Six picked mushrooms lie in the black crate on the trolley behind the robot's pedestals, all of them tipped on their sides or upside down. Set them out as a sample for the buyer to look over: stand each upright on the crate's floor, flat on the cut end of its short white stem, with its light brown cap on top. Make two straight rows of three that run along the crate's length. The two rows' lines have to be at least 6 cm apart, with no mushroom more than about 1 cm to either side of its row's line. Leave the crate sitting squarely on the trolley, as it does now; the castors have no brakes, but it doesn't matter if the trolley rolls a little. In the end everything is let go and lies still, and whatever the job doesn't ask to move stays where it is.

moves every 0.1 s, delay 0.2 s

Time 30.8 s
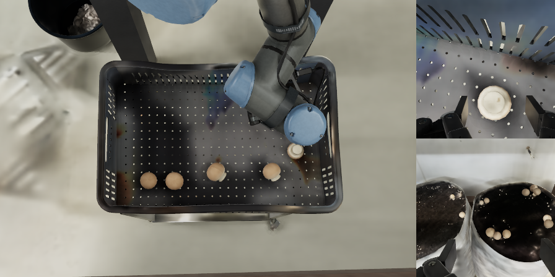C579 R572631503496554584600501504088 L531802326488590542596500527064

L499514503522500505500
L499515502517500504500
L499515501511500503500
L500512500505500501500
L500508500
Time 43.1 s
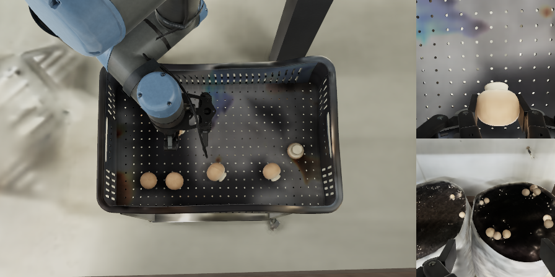C579 R572631503496554584600501504087 L473800311496600500501500400042

L487500491497495519490
L487500492496495519490
L487500491497495519490
L486500491497495519490
L486501491497495519490
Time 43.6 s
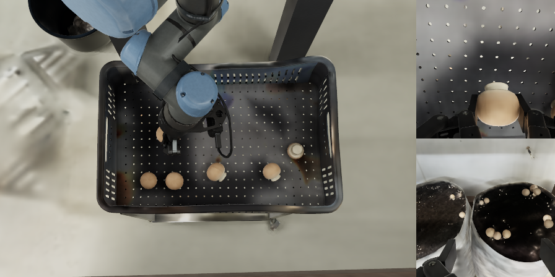C579 R572631503496554584600501504087 L467799307467594492510495401042

L486500492497495519490
L486500492497494519490
L486500492497494519490
L486502493497495519490
L487502493497495519490
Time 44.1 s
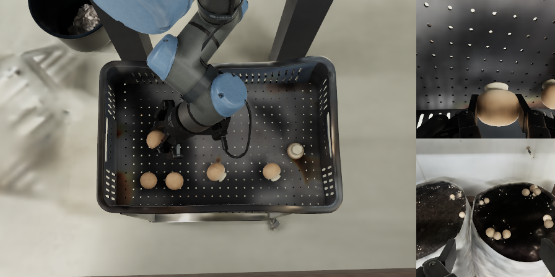C579 R572631503496554584600501504087 L460799303442580484520495402042

L490505494496496520490
L492506495495497520490
L495511498496499516490
L497513499497500511490
L499512500499500505490
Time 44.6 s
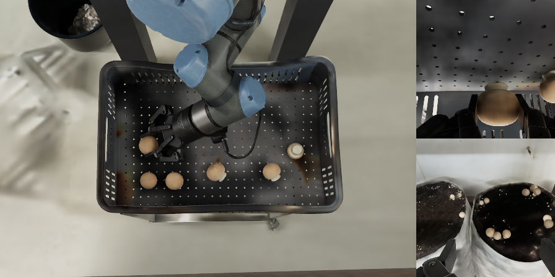C579 R572631503496554584600501504087 L456801300422558476527496404042

L500508500
L499504501
L500503500
L500502500500500500522
L500501500500500500522
